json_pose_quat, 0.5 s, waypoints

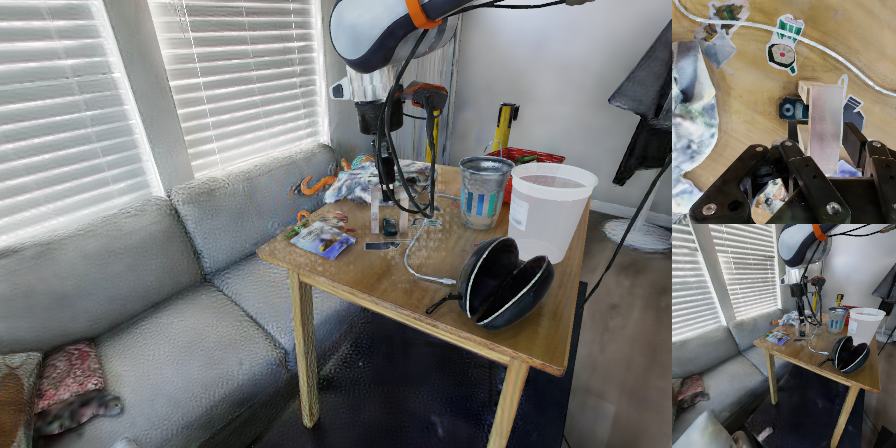R 574 162 86, -7 -8 -99, -75 66 0, 44. Camera 149 598 345, 71 -52 -47, -62 -79 -6
{"arm": {"position": [0.574, 0.162, 0.086], "rotation": [0.050, 0.412, -0.909, 0.021], "gripper": 0.044}}

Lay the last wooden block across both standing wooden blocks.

{"arm": {"position": [0.576, 0.165, 0.183], "rotation": [0.051, 0.412, -0.909, 0.021]}}
